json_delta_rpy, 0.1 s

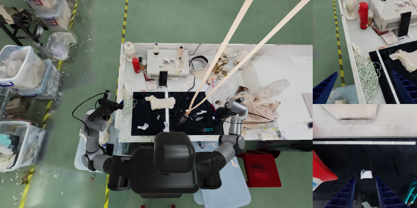R 362 -485 21, 1 11 -99, -100 -1 -1, 39. L 439 323 280, 78 -21 -59, -25 -97 1, 103. Camera 65 49 1215, 34 -2 -94, -1 -100 1

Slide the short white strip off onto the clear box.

{"right": {"position": {"x": 0.1, "y": 0.2, "z": -2.4}, "grip": 0.37}}
